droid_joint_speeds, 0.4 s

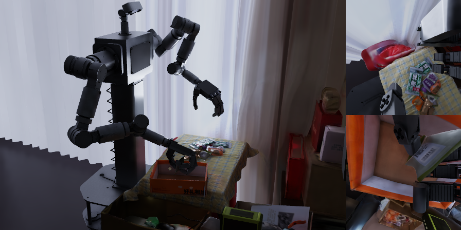R joints -99 66 -134 115 147 39 26, 405 -291 57, -16 -23 -96, -98 12 14, 9, tips -60 -81 123, -61 -99 123, -34 -106 113, -6 -90 64. L joints -42 116 -140 137 -37 -84 25, 387 230 195, -31 3 -95, 95 11 -30, 99, tips -59 60 142, -81 169 130, -61 197 128, -11 105 33. Camera 907 -1738 897, -32 88 -34, 94 35 0

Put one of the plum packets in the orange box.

[-0.03, 0.06, 0.05, -0.16, -0.09, -0.15, 0.06, 0.94, 0.000, 0.000, 0.000, 0.000, 0.000, 0.000, 0.000, 0.000, 0.000, 0.000, 0.000, 0.000, 0.00, 0.00, 0.00, 0.00, 0.00, 0.00, 0.00, 0.23, 0.000, 0.000, 0.000, 0.000, 0.000, 0.000, 0.000, 0.000, 0.000, 0.000, 0.000, 0.000]
